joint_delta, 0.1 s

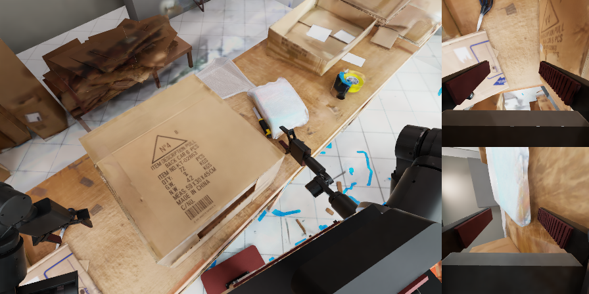R joints -118 114 110 -93 159 10 -63, 505 -464 63, 93 -8 -37, -37 6 -93, 84. L joints 51 71 -96 -112 -48 142 -50, 371 478 319, -1 1 -100, 5 -100 -1, 86. Camera 28 137 1110, 45 -23 -86, -46 -89 0

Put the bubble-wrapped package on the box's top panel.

R523502520524454509521502
